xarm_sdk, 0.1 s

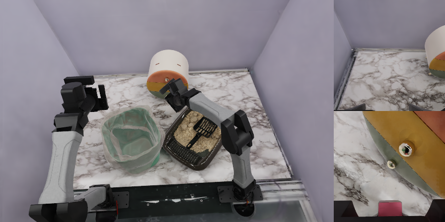R 444 -53 85, 55 23 -81, 62 -76 21, 36. L 352 308 293, 87 1 -49, 1 -100 0, 73. Camera -115 25 925, 54 -1 -84, -5 -100 -1
right.set_servo_cartesian([444.5, -53.0, 85.0, 165.6, -33.7, 47.6])
right.set_gripper_position(409)
left.set_servo_cartesian([352.1, 307.8, 293.1, -180.0, -60.8, 0.6])
left.set_gripper_position(843)

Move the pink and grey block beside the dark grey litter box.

right.set_servo_cartesian([437.6, -86.0, 158.8, 165.7, -37.9, 45.9])
right.set_gripper_position(259)
left.set_servo_cartesian([352.1, 307.8, 292.9, -179.9, -60.8, 0.6])
